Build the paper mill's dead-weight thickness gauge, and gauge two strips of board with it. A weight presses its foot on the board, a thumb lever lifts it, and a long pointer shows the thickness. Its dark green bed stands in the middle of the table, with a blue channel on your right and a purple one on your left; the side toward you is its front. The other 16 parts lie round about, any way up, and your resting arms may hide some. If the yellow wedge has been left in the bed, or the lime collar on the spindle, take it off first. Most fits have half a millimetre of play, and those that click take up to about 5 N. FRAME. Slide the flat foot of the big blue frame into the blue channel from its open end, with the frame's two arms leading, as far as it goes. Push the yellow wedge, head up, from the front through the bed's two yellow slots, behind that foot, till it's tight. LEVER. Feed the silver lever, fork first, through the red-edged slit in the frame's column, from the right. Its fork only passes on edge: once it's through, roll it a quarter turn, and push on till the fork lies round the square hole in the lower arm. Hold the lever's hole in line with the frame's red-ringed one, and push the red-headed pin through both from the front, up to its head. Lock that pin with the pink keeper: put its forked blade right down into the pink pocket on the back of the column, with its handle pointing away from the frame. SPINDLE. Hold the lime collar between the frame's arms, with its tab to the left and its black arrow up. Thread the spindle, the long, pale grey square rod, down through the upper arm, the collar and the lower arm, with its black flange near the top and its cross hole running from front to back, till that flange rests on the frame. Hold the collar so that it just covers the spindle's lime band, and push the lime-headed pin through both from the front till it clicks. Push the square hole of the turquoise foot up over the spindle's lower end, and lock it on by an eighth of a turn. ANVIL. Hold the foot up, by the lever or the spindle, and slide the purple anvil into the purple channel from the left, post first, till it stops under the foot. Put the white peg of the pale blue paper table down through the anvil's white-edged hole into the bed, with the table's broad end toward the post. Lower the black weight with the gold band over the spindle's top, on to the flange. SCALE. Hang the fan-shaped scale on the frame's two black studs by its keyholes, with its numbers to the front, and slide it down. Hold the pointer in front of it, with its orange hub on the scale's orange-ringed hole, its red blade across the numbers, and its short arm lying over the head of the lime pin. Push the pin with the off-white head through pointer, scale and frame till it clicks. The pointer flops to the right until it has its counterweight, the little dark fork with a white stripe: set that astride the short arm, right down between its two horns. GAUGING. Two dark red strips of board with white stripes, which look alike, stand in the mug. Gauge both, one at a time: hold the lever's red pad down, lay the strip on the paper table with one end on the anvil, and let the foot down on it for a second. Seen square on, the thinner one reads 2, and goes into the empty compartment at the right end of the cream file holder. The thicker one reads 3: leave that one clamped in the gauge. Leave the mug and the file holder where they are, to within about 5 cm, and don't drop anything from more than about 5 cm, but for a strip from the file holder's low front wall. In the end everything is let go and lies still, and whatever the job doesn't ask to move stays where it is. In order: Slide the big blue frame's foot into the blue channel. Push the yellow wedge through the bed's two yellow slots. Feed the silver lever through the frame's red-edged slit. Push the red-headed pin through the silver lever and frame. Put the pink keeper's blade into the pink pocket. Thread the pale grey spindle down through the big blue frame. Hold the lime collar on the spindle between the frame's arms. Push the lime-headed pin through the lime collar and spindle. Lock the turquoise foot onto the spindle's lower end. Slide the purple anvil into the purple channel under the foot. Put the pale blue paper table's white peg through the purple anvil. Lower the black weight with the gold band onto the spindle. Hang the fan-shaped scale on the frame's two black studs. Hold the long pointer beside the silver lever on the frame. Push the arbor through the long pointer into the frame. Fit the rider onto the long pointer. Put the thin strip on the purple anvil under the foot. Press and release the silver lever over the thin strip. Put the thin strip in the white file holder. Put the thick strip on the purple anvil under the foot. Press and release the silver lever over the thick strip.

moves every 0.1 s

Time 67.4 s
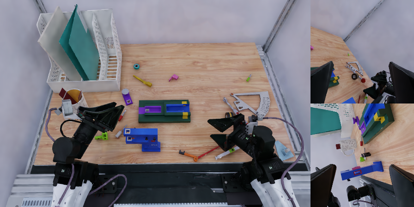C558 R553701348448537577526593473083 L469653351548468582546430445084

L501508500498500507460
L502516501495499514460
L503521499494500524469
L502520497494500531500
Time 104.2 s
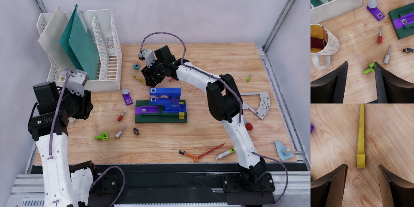C558 R493721424442569545559497580047 L439674363523557579595507468037

R498526499496500497500
R498524500497500497500
R499526498496500497500
R499528498496500497500
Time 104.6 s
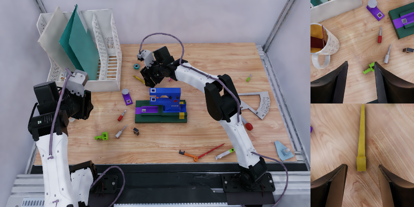C558 R492723425442569544559498581047 L439674363523557579595506468037

R500526497496500497500
R501523498496500497500
R501519498497500498500
R501518498497500498500
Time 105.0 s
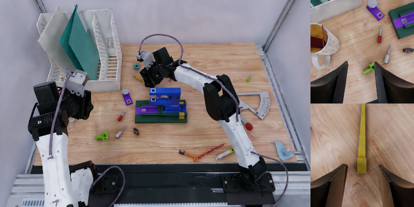C558 R492724425443569544559498581047 L439674363523557579595506468037

R502519497497500497500
R502519497497500497500
R502518497497500498500
R502513497497500498500
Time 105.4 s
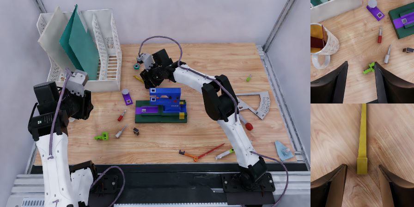C558 R492728424444571542559498581047 L439674363523557579595506468037

R501506498
hold
R500498500
hold
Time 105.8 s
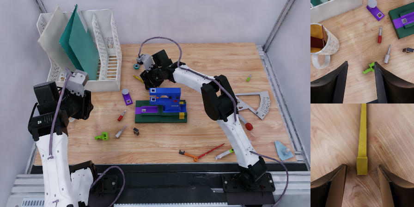C558 R492729424444572542559499581047 L439674363523557579595506468037

hold
hold
R500499500
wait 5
R501497501
R503495501
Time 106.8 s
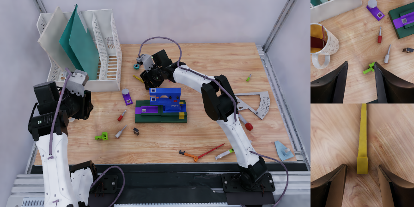C558 R492729424445572541559499581047 L439674363523557579595506468037

R503495501
R503494501
R503494502
R503494503
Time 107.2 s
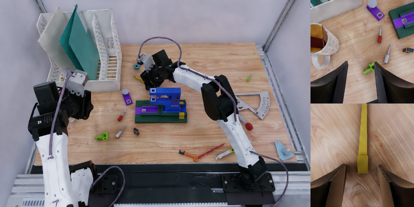C558 R492729424445573541559499581047 L439674363523557579595506468037

R502495503
R501497504
R502498503
R502499503
R502499503
R502499503
R502499503
R502499503
R502499503
R502499503
R501499502
R501499502
hold
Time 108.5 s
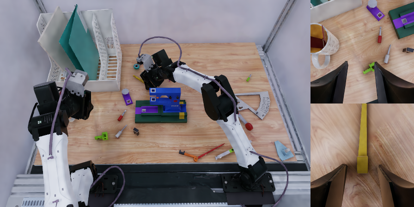C558 R492729424445573541559499581047 L439674363523557579595506468037

R499499501501500501460
R499499500501500501460
R499499501501500501464
R500500500501500500485
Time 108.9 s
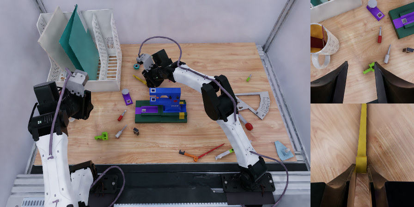C558 R492729424444572542559499581016 L439674363523557579595506468037

R500500500500500500485
R500500499500500500485
hold
hold
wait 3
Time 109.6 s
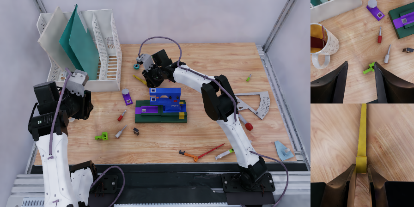C558 R492729424444572542559499581016 L439674363523557579595506468037

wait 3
R502494496498500499490
R504489493496500498490
R504474490495501497490
R503460488495502497490
R498447481494504496490
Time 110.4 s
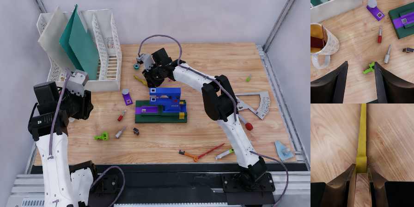C558 R493727423447575539559500580016 L439674363523557579595506468037

R493436478496507497490
R487429469497509497490
R483427460497510497490
R483429453497512497490
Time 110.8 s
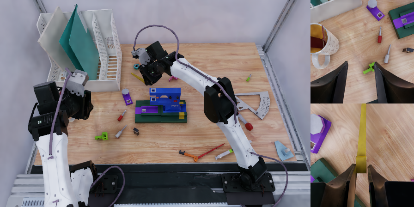C558 R489713415451578539564502577016 L439674363523557579595506468037

R487434451497514496490
R493439448497516496490
R497442447498518495490
R501447449499518496490
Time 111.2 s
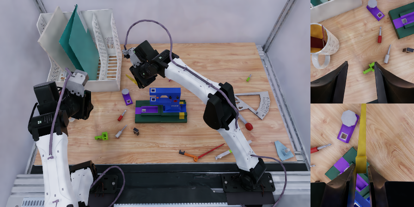C558 R484699400458581541571502570016 L439674363523557579595506468037

R503450453501517498490
R506456459502516499490
R510464459503516499490
R513474457503517498490
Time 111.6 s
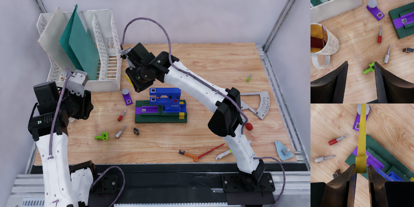C558 R483688386463580546579501561016 L439674363523557579595506468037

R513483459502515498490
R512488458503515499490
R513491460505515500490
R513492472505513501490
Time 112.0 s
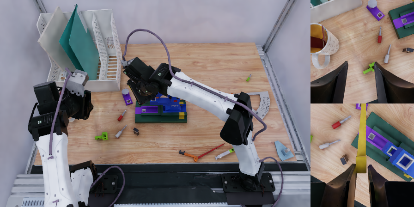C558 R487688371470582549584499554016 L439674363523557579595506468037

R511494474507513503490
R511497475508513504490
R510499482508511503490
R509502479508511504490
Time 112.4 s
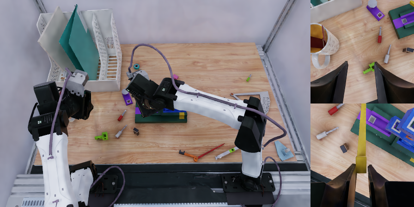C558 R491691362474581552588498547016 L439674363523557579595506468037

R508504481509511505490
R510505486508511504490
R510508484509510505490
R508510484510511506490
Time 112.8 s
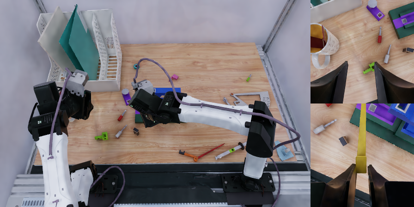C558 R495696354476579557591498542016 L439674363523557579595506468037

R510510487509510505490
R509513486509510506490
R507515488510510507490
R509517489510510506490
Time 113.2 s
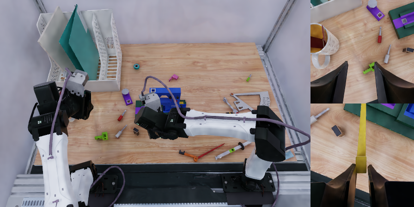C558 R499705347477576561593499537016 L439674363523557579595506468037

R508520488509508506490
R506521490509508506490
R508523491509508506490
R506520493508507504490
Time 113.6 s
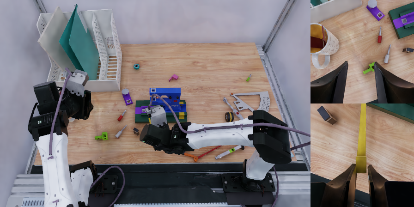C558 R503716342478574563594499533016 L439674363523557579595506468037

R504515497508505504490
R502510500507505503490
R502509502507504502490
R502506502506504500490
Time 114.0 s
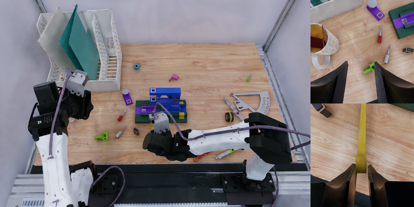C558 R504721340477572565595502532016 L439674363523557579595506468037

R503507502506503499490
R505508502505503497490
R508510501505503496490
R509511501504502495490
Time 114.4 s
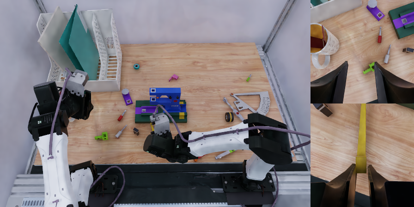C558 R504722339476571566595503532016 L439674363523557579595506468037

R509512501504502494490
R509512501504502494490
R507509502504502494490
R507508502504502495490
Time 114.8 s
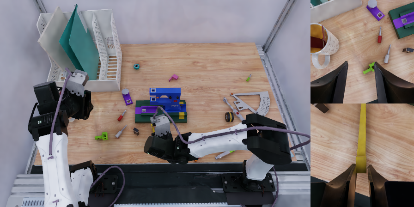C558 R505723339477572565595502532016 L439674363523557579595506468037

R506506503504502495490
R506505503504502495490
R506505503504502495490
R506505503504502495490
R506505502504502496490
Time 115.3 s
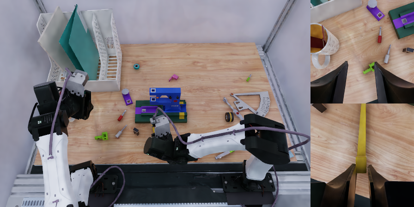C558 R505725339478571567595500531015 L439674363523557579595506468037

R504502502503502497490
R503500502502501498490
R503500501
R502500501
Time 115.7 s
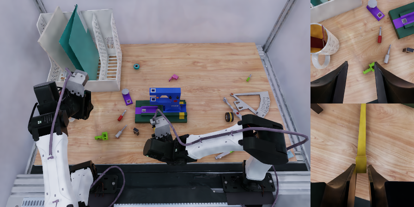C558 R506725339480570569595497530015 L439674363523557579595506468037

hold
hold
hold
hold
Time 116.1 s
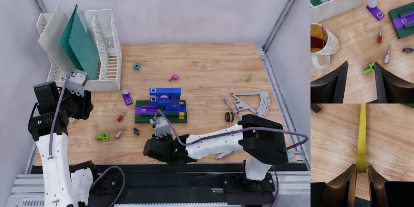C558 R506725339481570569595497530015 L439674363523557579595506468037

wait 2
R497502500501500502490
R496505501502500503490
R496506501502500503490
R497508501503500502490
R499509500503500502490
